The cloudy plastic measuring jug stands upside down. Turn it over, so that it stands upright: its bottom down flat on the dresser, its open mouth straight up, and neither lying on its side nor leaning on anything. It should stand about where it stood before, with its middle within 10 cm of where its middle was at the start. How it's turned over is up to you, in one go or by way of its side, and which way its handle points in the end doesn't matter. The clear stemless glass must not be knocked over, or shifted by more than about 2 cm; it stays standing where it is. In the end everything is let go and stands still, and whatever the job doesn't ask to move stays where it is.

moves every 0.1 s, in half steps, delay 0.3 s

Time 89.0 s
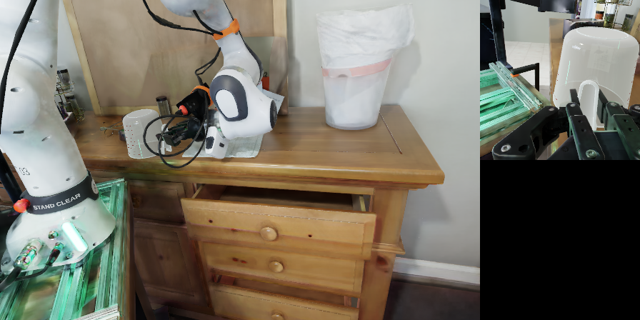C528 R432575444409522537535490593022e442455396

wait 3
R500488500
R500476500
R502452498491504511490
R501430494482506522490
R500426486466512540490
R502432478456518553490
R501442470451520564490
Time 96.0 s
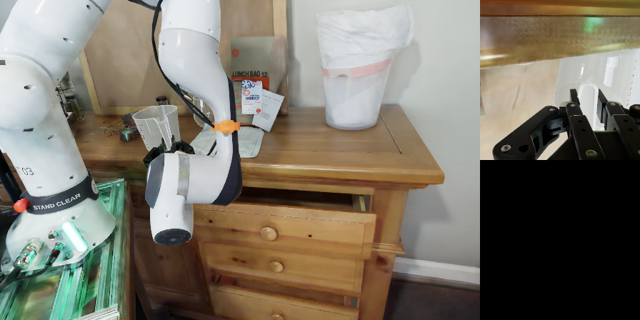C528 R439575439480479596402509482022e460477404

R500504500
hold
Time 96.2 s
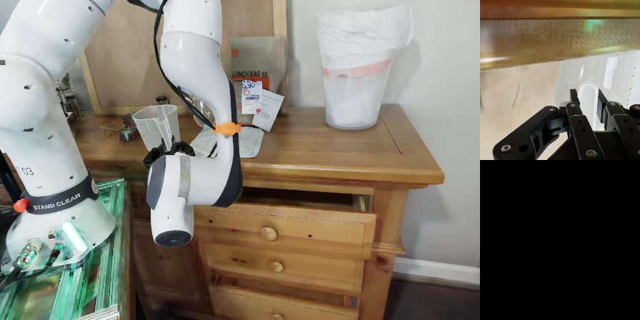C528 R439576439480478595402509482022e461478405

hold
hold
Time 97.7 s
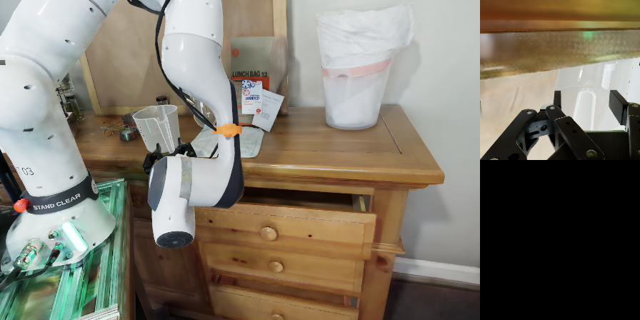C528 R439578438479481596402511481061e461479405

R513462412509500505505
R511462420509502505500
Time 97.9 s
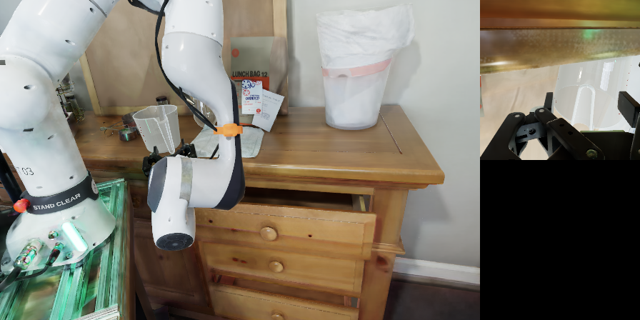C528 R440578435479482596402511481078e461479404

R513464432509502505500e520522484
R507468455509502505500e514520496
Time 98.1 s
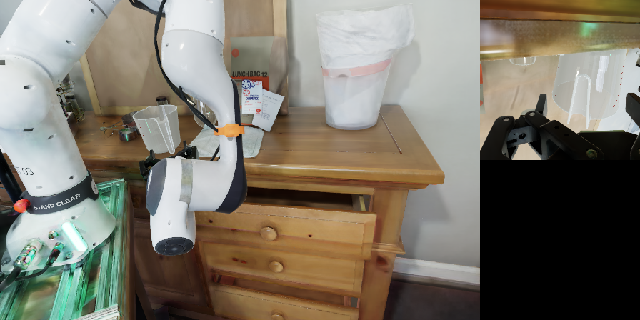C528 R440577430478483596403511480087e462479403

R501472474511500505500
R494476487511498505500
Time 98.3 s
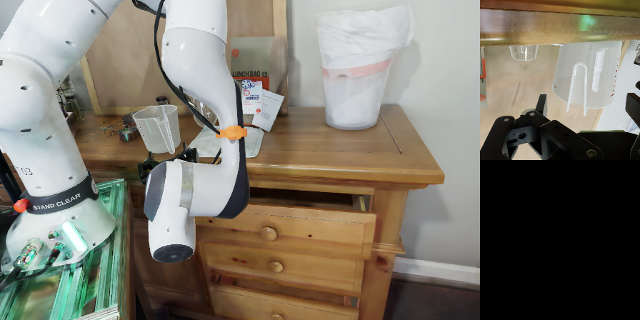C528 R441576425479483596403511481087e463480401

R493476493509496505500
R493476493509496505500
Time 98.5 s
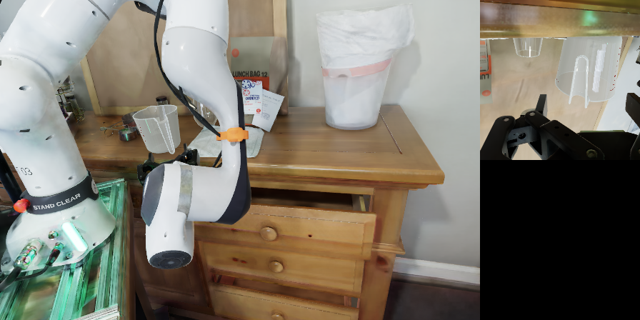C528 R443575422481483597402511482087e464480400

R493474495509496505500
R495480494507498505500
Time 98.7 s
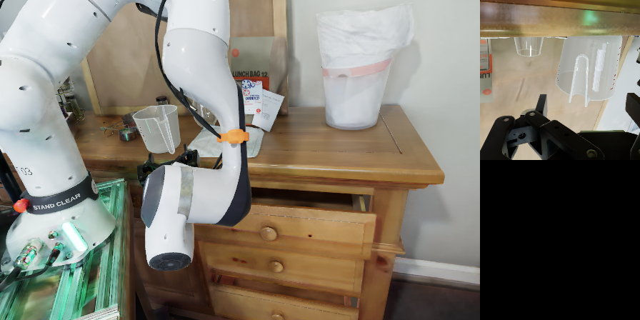C528 R443576421481482597402512483087e465481400

R497488494
R498494496
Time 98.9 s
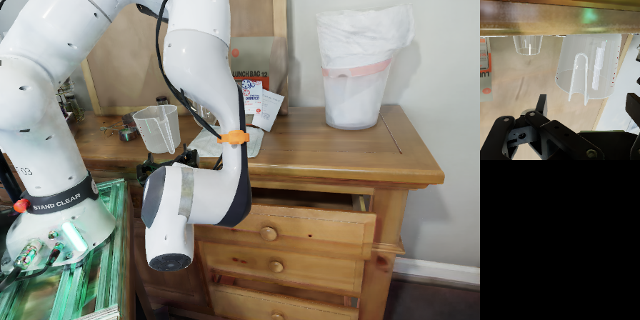C528 R442575421480481596402511482087e465482400

hold
hold
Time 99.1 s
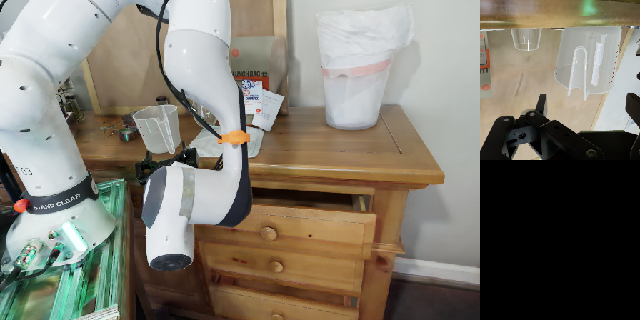C528 R442573421480479596402510482087e465482400

hold
hold
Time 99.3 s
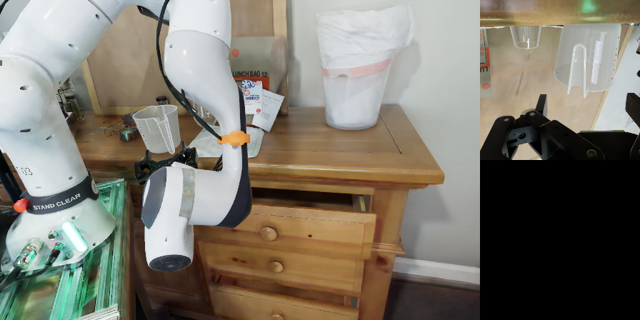C528 R442572421480478596402509482087e465482400

hold
hold
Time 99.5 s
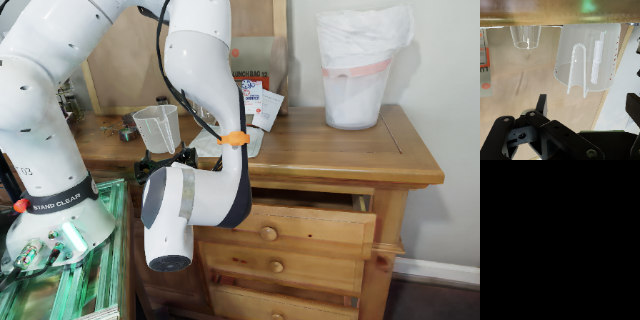C528 R442572420480478596402509482087e465482401

hold
hold
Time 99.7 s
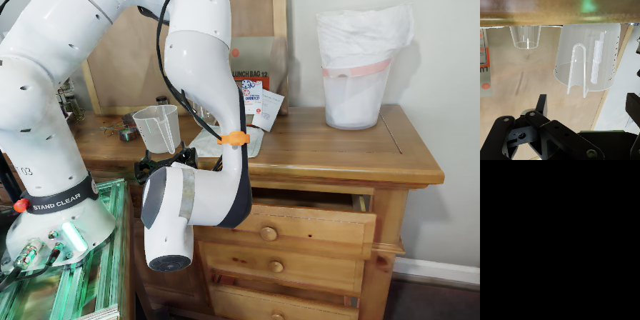C528 R442572420480478595402509482087e465482401

hold
hold
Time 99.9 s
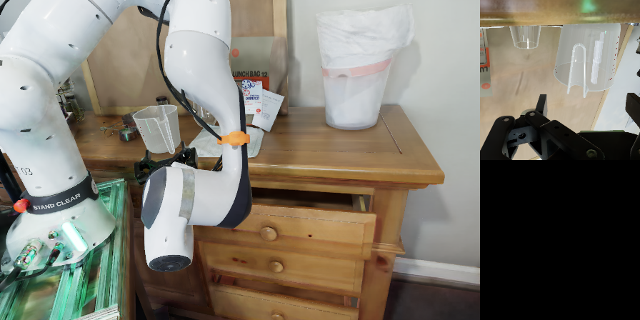C528 R442572420480478595402509482087e465482401

hold
hold
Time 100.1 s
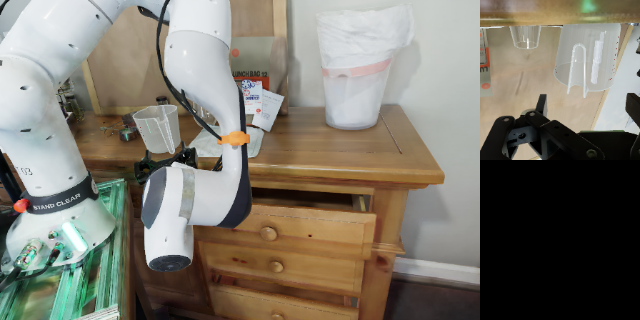C528 R442572420480478595402509482087e465482401

hold
hold
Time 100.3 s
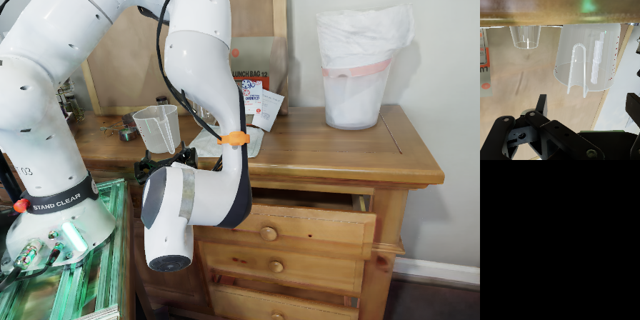C528 R442572420480478595402509482087e465482401

done
